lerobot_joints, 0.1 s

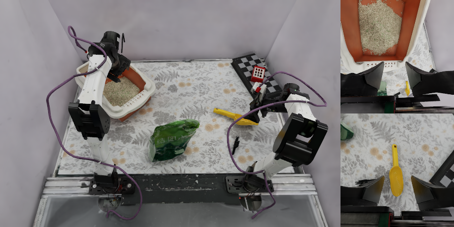R joints -26 92 64 -51 -53 -78, 320 -332 121, 44 68 -59, 84 -54 1, 78. L joints -6 115 123 -71 -12 -62, 462 266 228, 47 17 -87, 79 -53 32, 64. Camera -178 34 940, 51 1 -86, -1 -100 -1
{"right_j1.pos": -26.1, "right_j2.pos": 92.5, "right_j3.pos": 63.6, "right_j4.pos": -51.2, "right_j5.pos": -53.3, "right_j6.pos": -77.6, "right_grip.pos": 85, "left_j1.pos": -6.0, "left_j2.pos": 115.3, "left_j3.pos": 123.4, "left_j4.pos": -70.8, "left_j5.pos": -12.4, "left_j6.pos": -62.4, "left_grip.pos": 69}

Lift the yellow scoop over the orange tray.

{"right_j1.pos": -27.5, "right_j2.pos": 94.4, "right_j3.pos": 63.3, "right_j4.pos": -54.4, "right_j5.pos": -56.8, "right_j6.pos": -83.6, "right_grip.pos": 85, "left_j1.pos": -5.6, "left_j2.pos": 117.8, "left_j3.pos": 127.8, "left_j4.pos": -74.7, "left_j5.pos": -15.4, "left_j6.pos": -65.0, "left_grip.pos": 68}
